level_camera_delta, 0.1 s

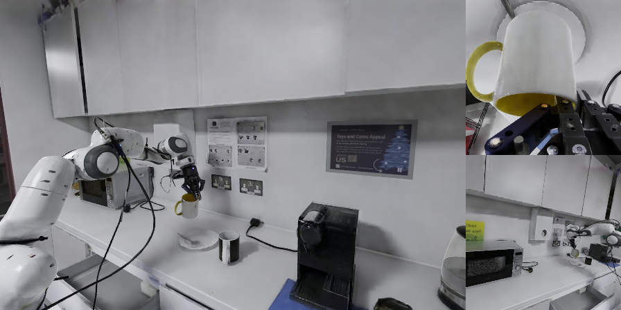R -179 357 1088, 29 90 -34, 78 -2 62, 10. Camera 551, 0 13 99, 100 2 0

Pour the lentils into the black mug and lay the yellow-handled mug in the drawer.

R531484488510518508491
